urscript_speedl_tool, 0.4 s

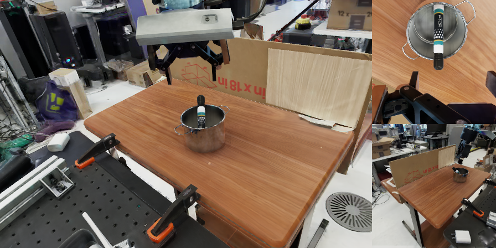R -12 219 493, 1 97 25, -100 0 7, 87. Camera 358, -6 55 83, 99 12 0

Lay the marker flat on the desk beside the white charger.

speedl(in_tool([0.003, -0.026, 0.062, 0.03, -0.02, 0.07]), a=5)
rq_move(124)
